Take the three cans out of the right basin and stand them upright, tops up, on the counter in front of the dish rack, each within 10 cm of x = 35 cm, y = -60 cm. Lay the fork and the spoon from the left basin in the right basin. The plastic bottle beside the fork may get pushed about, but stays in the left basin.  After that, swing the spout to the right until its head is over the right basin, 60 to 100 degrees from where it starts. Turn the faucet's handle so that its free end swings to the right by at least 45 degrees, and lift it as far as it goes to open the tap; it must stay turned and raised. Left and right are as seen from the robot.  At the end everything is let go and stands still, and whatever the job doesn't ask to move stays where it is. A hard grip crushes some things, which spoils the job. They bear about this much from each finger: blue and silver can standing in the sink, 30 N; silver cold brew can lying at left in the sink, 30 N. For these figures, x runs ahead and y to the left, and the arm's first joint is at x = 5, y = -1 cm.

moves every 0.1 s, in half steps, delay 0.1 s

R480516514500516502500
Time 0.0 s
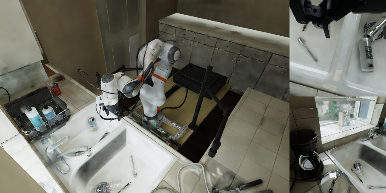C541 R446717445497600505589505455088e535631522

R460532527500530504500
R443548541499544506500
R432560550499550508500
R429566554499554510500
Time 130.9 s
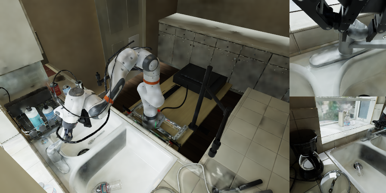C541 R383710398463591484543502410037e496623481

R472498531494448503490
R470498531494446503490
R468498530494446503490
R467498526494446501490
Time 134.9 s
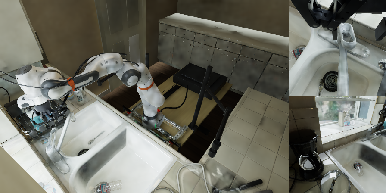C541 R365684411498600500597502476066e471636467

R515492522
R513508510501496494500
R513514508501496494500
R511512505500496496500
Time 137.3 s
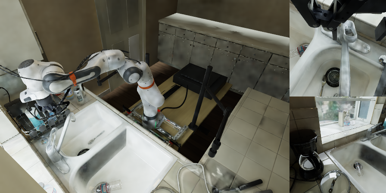C541 R368681415499600499597500477066e473634469

hold
hold
hold
hold
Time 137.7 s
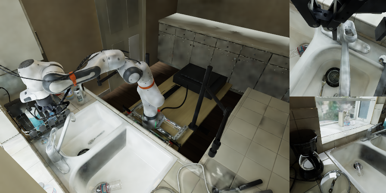C541 R368681415499600499597500477066e473634469

hold
hold
hold
hold
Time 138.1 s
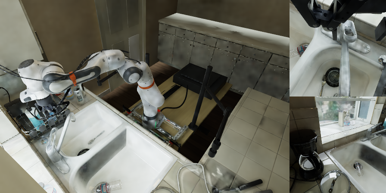C541 R368681415499600499597500477066e473634469

done
